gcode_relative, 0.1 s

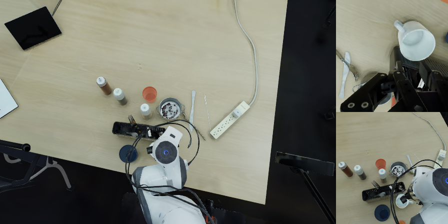R 415 167 178, 16 8 -98, -37 93 1, 32. Camera 286 120 1284, 25 4 -97, 16 -99 0

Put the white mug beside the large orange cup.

G91 G1 X-0.9 Y-1.0 Z-2.7 A0.0 B-0.1 C-0.5 S32.0
